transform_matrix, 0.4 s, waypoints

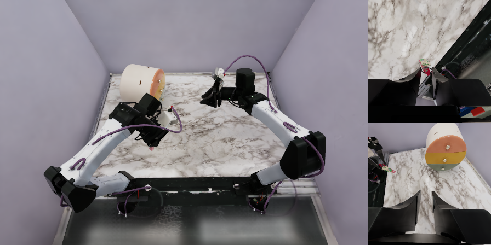R 351 -52 257, 24 94 -24, 97 -26 -3, 29. L 170 164 195, 13 -34 -93, -83 -55 9, 30. Camera -113 44 852, 49 -1 -87, -1 -100 0
right matrix: 0.093 0.965 0.244 0.351 0.219 -0.258 0.941 -0.052 0.971 -0.034 -0.236 0.257; gripper: 0.029
left matrix: 0.539 -0.832 0.129 0.170 -0.764 -0.548 -0.342 0.164 0.355 0.086 -0.931 0.195; gripper: 0.030

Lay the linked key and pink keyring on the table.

right matrix: 0.069 0.917 0.392 0.396 0.159 -0.398 0.903 -0.011 0.985 0.000 -0.174 0.250
left matrix: 0.676 -0.737 0.024 0.143 -0.734 -0.676 -0.066 0.223 0.065 0.027 -0.998 0.157; gripper: 0.015
